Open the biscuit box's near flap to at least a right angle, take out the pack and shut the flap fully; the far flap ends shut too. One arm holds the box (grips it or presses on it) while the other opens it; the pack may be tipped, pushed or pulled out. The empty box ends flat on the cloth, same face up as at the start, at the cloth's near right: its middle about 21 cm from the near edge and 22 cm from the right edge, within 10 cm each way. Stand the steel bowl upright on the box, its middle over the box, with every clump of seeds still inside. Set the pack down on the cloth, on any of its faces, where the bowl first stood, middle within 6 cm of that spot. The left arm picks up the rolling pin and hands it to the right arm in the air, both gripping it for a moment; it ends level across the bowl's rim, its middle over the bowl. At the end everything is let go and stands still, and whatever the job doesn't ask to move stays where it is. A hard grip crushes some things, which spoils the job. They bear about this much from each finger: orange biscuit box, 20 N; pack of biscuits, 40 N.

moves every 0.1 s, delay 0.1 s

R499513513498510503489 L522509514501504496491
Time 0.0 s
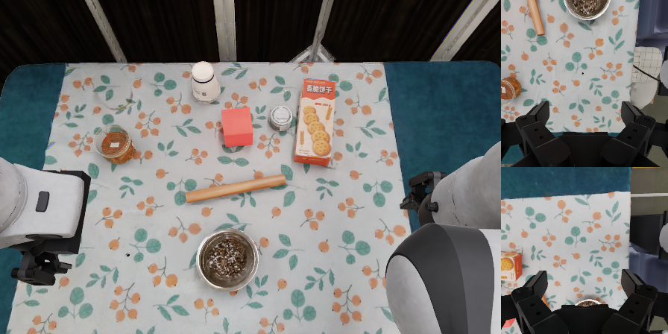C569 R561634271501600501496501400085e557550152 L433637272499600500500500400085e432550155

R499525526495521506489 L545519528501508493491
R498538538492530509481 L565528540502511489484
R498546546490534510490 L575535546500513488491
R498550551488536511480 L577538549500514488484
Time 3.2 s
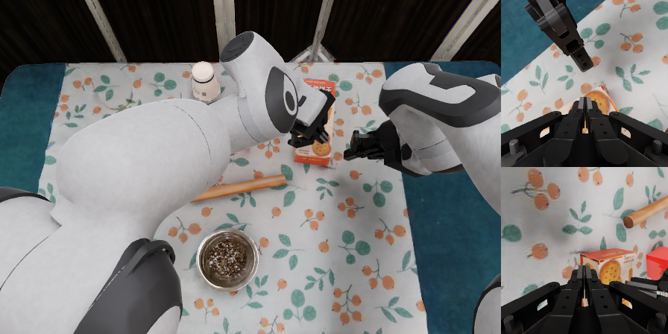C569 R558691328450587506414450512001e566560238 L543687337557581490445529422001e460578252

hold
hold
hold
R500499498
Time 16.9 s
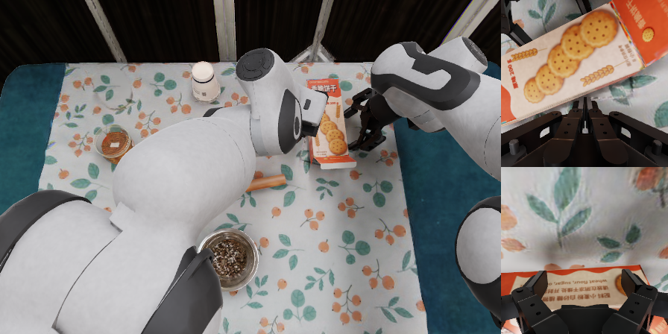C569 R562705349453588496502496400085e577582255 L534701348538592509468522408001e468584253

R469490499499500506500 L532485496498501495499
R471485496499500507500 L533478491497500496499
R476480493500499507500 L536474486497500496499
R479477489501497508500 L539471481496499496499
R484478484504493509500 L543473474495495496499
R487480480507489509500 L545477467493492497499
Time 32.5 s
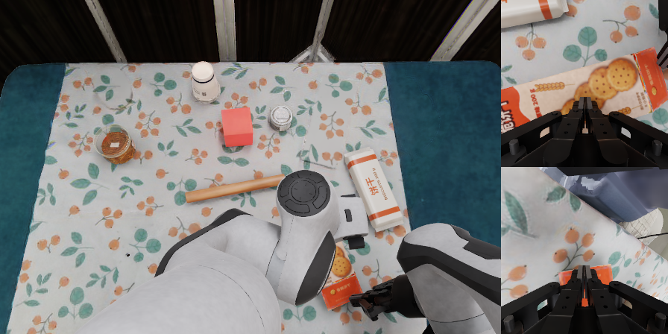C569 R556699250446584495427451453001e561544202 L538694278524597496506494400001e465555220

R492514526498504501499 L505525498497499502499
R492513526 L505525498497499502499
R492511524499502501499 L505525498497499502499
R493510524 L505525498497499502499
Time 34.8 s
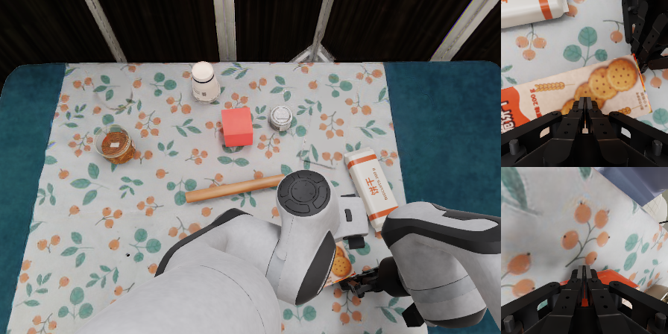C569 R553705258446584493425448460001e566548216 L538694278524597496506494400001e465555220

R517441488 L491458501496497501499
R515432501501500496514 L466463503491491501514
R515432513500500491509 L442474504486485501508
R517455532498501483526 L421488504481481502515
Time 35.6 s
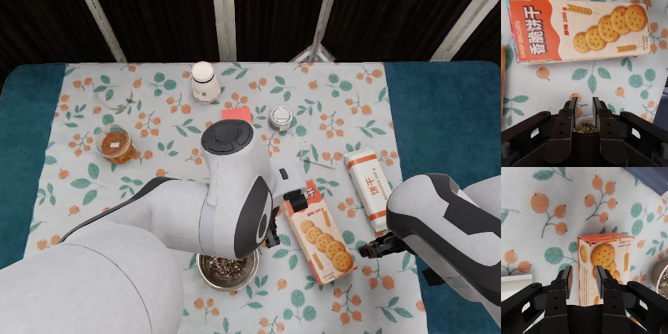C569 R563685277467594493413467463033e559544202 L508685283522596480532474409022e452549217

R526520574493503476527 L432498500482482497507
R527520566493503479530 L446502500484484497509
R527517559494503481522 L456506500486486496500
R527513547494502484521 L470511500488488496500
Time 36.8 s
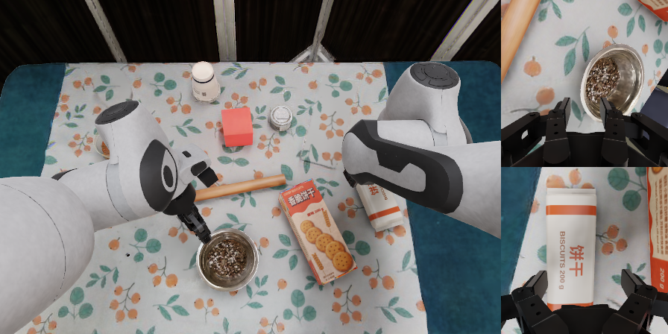C569 R570694314501599486405497469085e567556232 L475692283528589463557454432036e445550224

R519494491497500495500 L506499506498499496500
R516494493498500496500 L504500506498500496500
R510494495499500497500 L502501504
R505494496 L500501502
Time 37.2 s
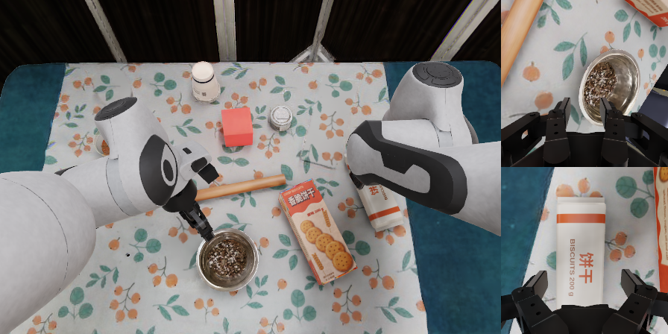C569 R574693313504599484405499469085e568556232 L477691284531587462556451434036e445551225

R501495497
R499496498
R499498498
R499500497
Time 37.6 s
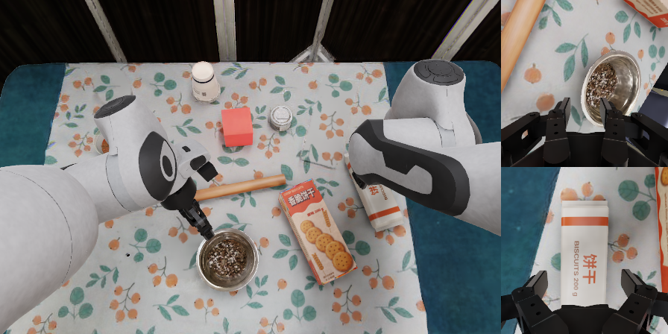C569 R575692313506598483405500469085e567556231 L477692285532586461556450434036e446552227

R500501497
R500501497
R500501498
hold
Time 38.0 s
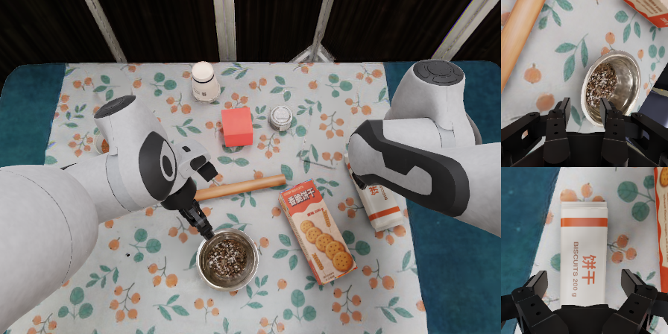C569 R575692312506598483405500469085e567555231 L477692285532586461556450434036e446552227

hold
hold
hold
hold
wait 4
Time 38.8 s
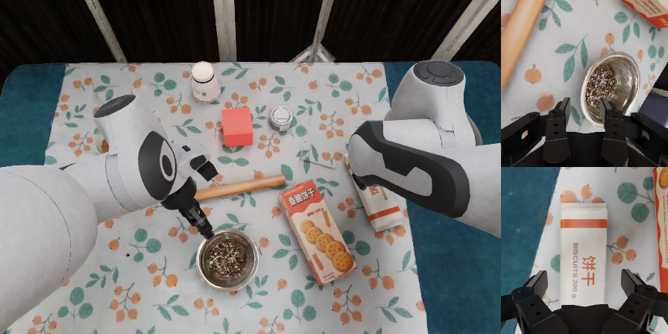C569 R575692312506598483405500469085e567555231 L477691285532587461556450434036e445552226

hold
hold
R500510501 L504510495
R501519503 L507519492
R502528504500502500500 L511528490
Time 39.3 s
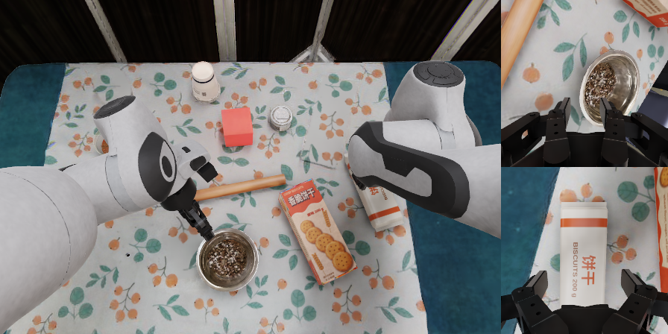C569 R574692312506599484405500469085e567555231 L477691285532586461556450434036e445552226

R502535506 L512536491
R502538507 L509534494
R501538509499502500500 L506529498
R501530509 L504523501
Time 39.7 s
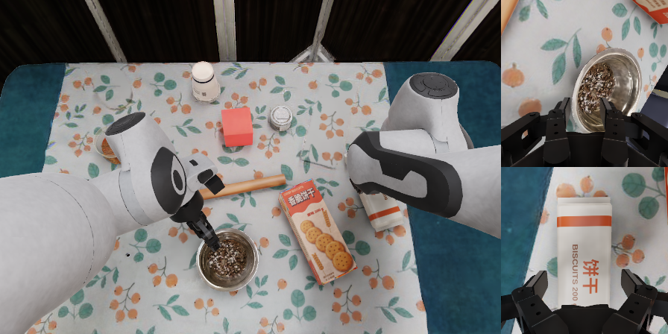C569 R575698312505599484405500470085e568558234 L480697280533586460555448435036e447553228

R501523510 L503518504
R501517511 L502514505
R501514511 L501512505
R501511511499500499460 L501510506503500501464
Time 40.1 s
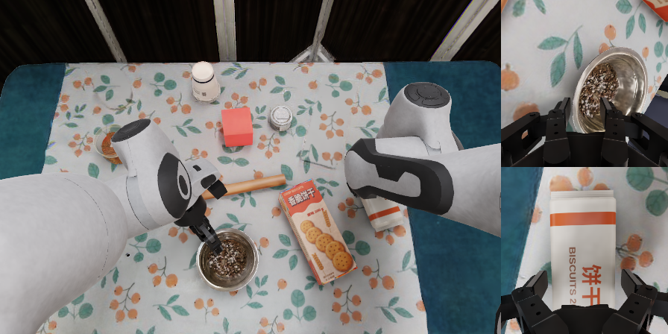C569 R575705312505599484404500471085e569561238 L481701279533585460555448435036e449554230

R501509510499500499460 L501509506503500501464
R501507510499500499460 L501509505502500501466
R501507509499500500460 L501508505502500501475
R501506508499500500460 L501507504502500501485
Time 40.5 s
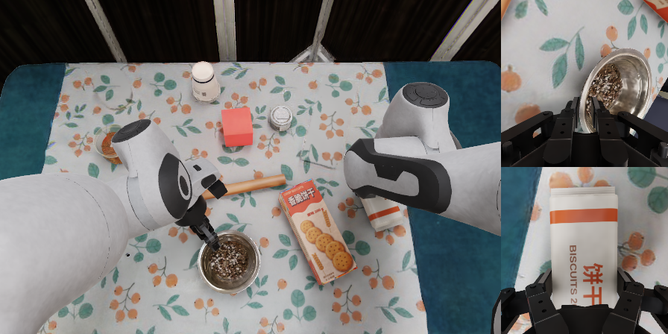C569 R575706312505599484404500472067e569561239 L481701279532586461556449434012e449554230

R501506508499500500460 L500506503501500501491
R501492506499499500460 L500496503501500501491
R500478504 L499487503501500501491
R500464500 L503475505
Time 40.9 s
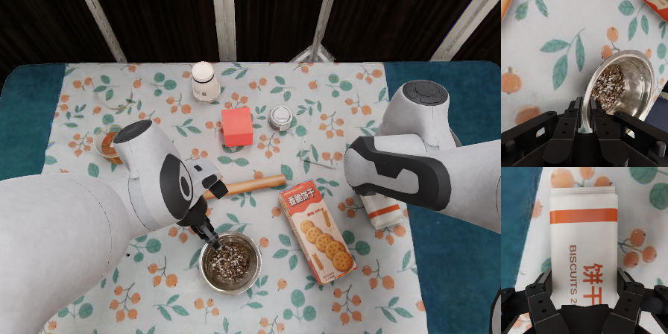C569 R575706314505599484404500472067e569561239 L481701279532586461556449434009e449554230

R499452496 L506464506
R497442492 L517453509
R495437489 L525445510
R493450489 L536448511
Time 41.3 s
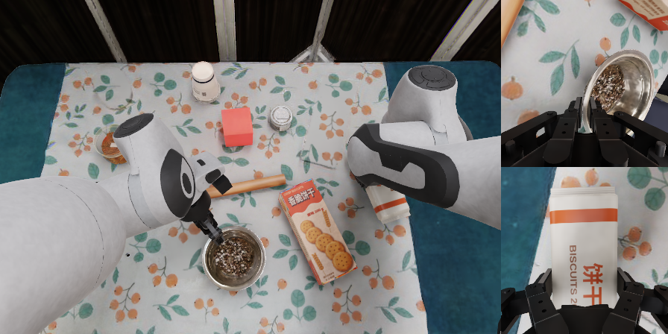C569 R576699315507598484404502472067e568559236 L483697281533587463555451433009e448553228

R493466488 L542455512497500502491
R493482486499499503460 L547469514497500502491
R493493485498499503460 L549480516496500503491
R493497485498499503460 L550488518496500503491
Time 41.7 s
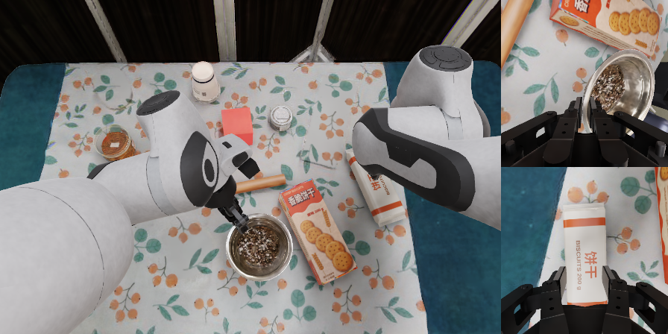C569 R576687316507599485404503472039e566555230 L498684286534587465554451432009e449551223

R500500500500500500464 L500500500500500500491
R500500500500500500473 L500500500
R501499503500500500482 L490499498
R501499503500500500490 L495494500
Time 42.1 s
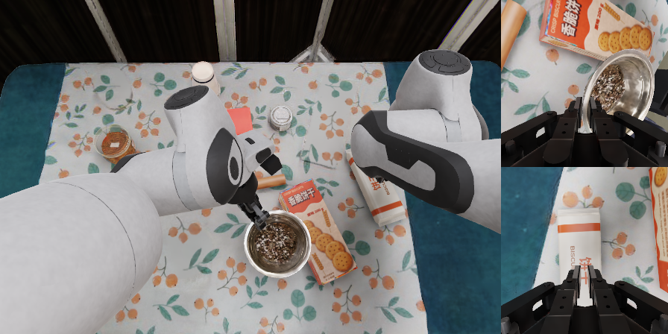C569 R575688314506598483404501471006e566554229 L506685287533588465554452431009e452552225

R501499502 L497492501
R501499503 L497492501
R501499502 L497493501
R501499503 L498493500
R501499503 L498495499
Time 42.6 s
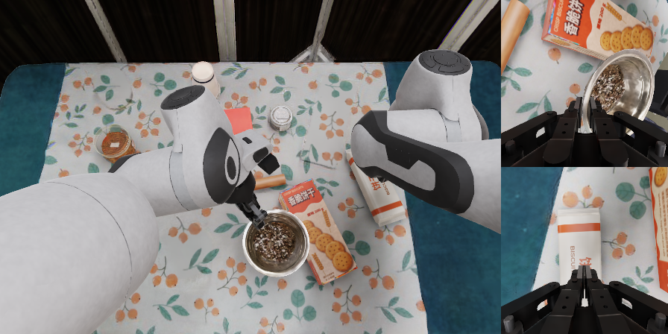C569 R575688314506598483404501471001e566554229 L505684288534588465554452431009e451552225

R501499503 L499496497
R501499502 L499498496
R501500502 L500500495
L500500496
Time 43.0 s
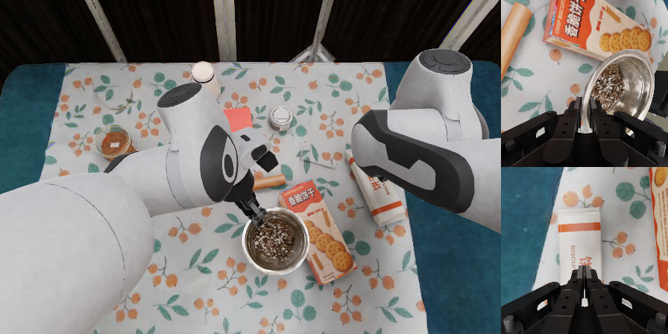C569 R575688314506598483404501471001e566554229 L505683288534587466554452431009e451552224

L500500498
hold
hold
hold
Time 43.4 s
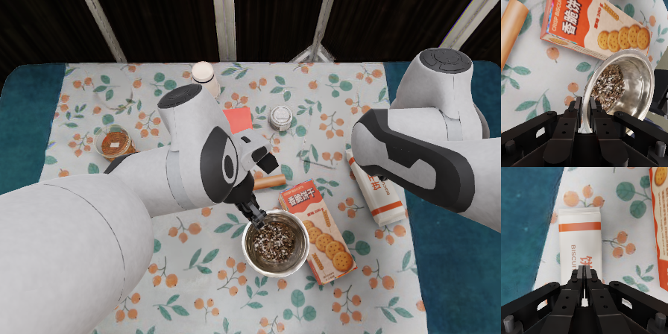C569 R575687314506598483404501471001e566554230 L505683287534587465554451431009e451551224

hold
R501505501500500500540 L513500505
R501508502500499500540 L525500510499500501491
R501512502500499500540 L537500515498500502491
R501514504501498500540 L545501520498499503491
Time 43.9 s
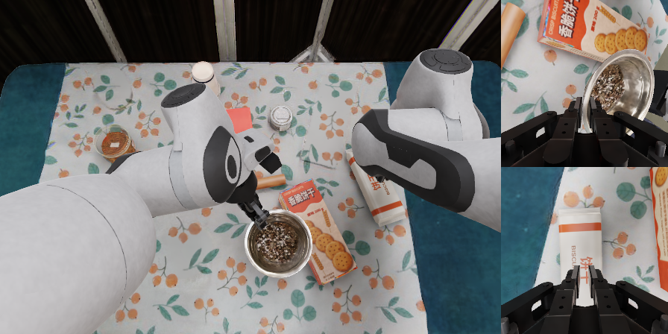C569 R576688314506598483404501471016e567555230 L507682287534587465553451431009e451552224

R502515505501498500540 L547505523497499503491
R503516506502498500540 L545508523497500504491
R503516507502498500540 L539510522497500504491
R504516507502498500540 L534511521498500504491
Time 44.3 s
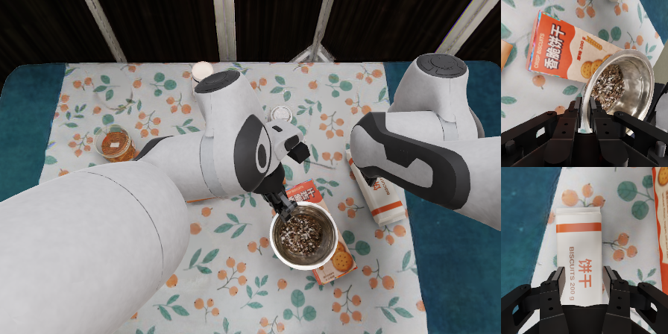C569 R575691314505598482405499470049e567556232 L520680291535586463554450432009e455555227

R504520508502498499531 L528510519498500504491
R505525509502498499523 L523510516498500504491
R505529510502499499515 L517509513499500504491
R506531511502499498506 L513509511499500504491
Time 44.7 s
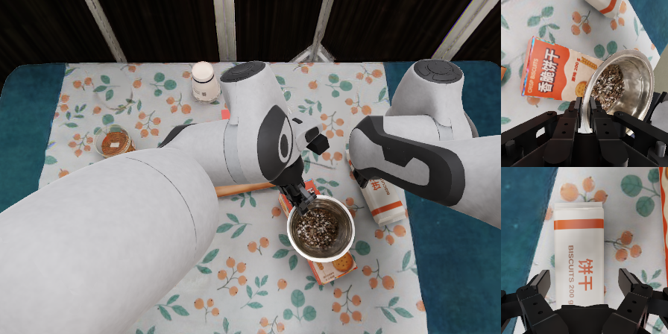C569 R575696314504598482405498470082e568558235 L528680294534586462554449433009e459558231

R506530511502499498500 L508509509499500504491
R506528511502499498500 L505509507499500504491
R504522509502499498500 L504509506500500504491
R504517508503499497500 L503509506500501504491
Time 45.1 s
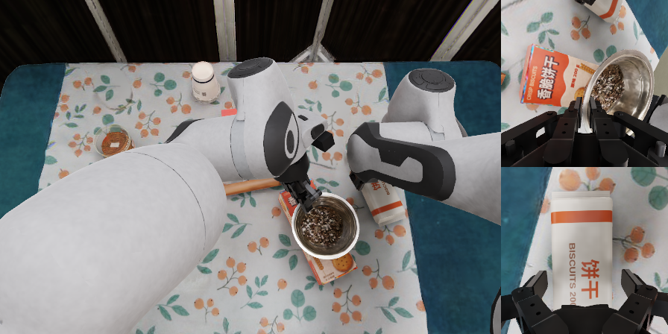C569 R576704315503598481405497469085e570562239 L529680295534586462555449434009e460559232

R503513507503499497500 L503508506500501504491
R503511506503499497500 L503508506500500503491
R503507506502499497460 L503507505
R503505506502499497460 L502506503
